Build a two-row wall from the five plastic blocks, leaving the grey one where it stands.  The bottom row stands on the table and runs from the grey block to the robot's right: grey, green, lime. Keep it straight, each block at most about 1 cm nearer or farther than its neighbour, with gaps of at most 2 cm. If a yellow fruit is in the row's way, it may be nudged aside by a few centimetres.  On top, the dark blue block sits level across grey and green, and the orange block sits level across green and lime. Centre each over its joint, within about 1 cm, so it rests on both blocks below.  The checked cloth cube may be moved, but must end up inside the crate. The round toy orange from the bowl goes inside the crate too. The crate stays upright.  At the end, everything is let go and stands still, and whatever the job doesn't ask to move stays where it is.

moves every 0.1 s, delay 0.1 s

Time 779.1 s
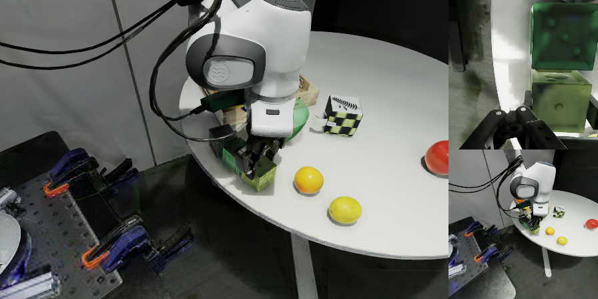C545 R520621351500600501576500565056e451465337

R494485499
R488469499
R491449503500495499500
R494432507500490499500
R498435517500484499500
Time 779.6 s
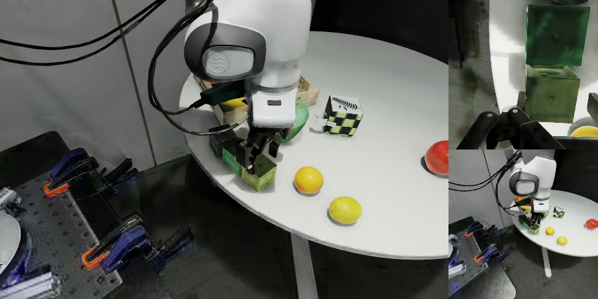C545 R521615353502600501573498568069e448461336

R502444524500480499500
R504461529500478499500
R507474531499477499500
R507485525498481499500
R507492529498481499500
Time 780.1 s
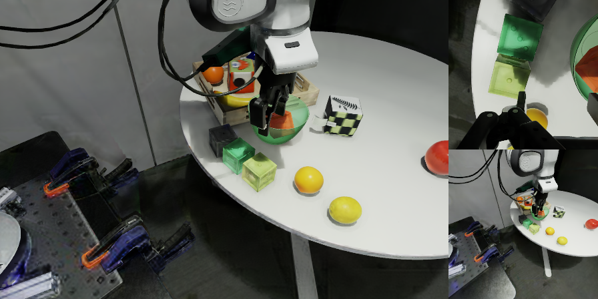C545 R525598363507600505556492582069e441453331

R508497534497479498500
R507500529497482499500
R509502532497481499511
R511503534497480498511
R510503527497483499509
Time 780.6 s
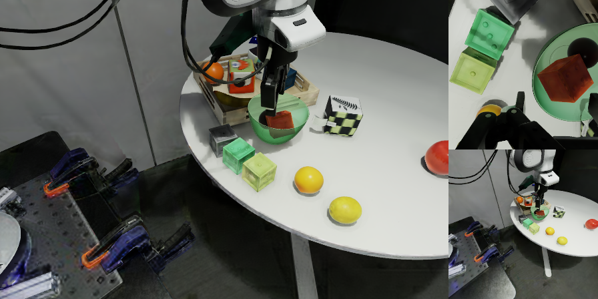C545 R529594378511599508533489594075e441455334

R512503530497482498500
R514503533497480498500
R512503527498483498500
R513503531498481498500
R514503534498479497500
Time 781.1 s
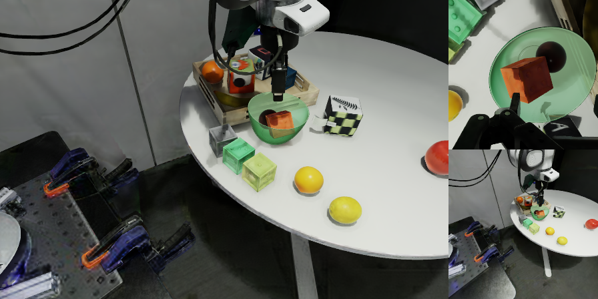C545 R532594390513599511513487598080e443459337

R513502528497482498500
R514503532497482497500
R515503535497480497500
R512503529497483498500
R513503532498481498500
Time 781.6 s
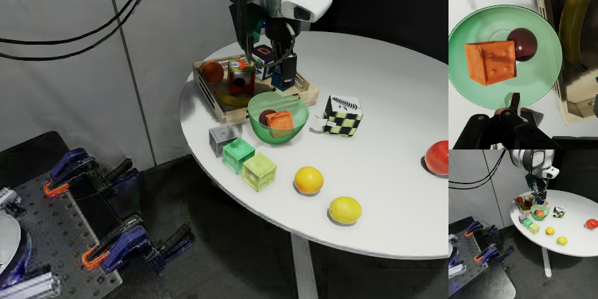C545 R536593405516597516487486598080e447464340

R514503534497479497500
R512503529497482498500
R513503532497481498500
R514503536497480497500
R513503530497483498500
